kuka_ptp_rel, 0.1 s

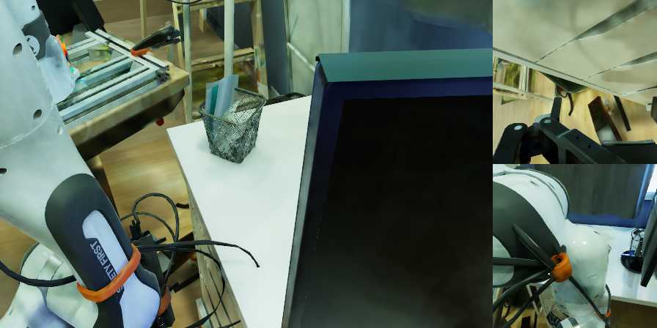R joints -23 74 -1 -108 55 123 55, 311 11 -171, -21 81 -54, 63 -31 -71, 87. Camera 717 -219 501, -48 55 -68, 75 66 0

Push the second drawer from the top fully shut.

END
